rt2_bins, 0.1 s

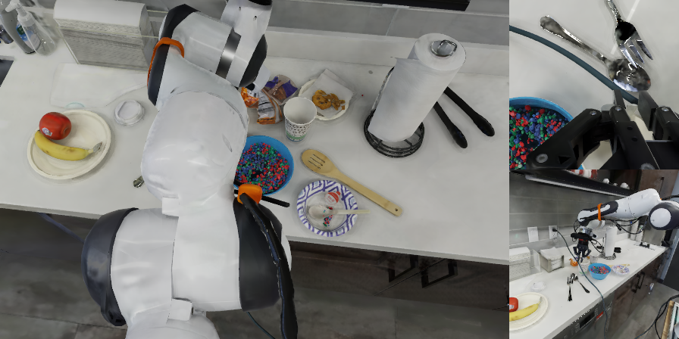R 694 53 145, -11 32 -94, 94 33 0, 22. Camera 162 -67 915, 45 1 -89, 2 -100 0

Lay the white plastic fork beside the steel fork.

0 128 128 128 128 128 128 197
